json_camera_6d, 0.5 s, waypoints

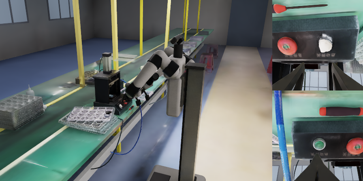R -21 50 2118, -64 60 48, -37 31 -88, 0. L -94 82 1988, -61 57 55, -45 32 -83, 42. Camera 867, 0 -94 -34
{"right": {"position": [-0.021, 0.050, 2.118], "rotation": [0.675, 0.738, -0.025, -0.370, 0.309, -0.876], "gripper": 0.000}, "left": {"position": [-0.094, 0.082, 1.988], "rotation": [0.649, 0.758, -0.061, -0.451, 0.319, -0.834], "gripper": 0.042}}

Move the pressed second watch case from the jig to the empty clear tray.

{"right": {"position": [0.042, 0.004, 2.133], "rotation": [0.676, 0.736, -0.020, -0.376, 0.323, -0.868], "gripper": 0.045}, "left": {"position": [-0.106, 0.030, 2.001], "rotation": [0.649, 0.760, -0.028, -0.404, 0.314, -0.859], "gripper": 0.049}}
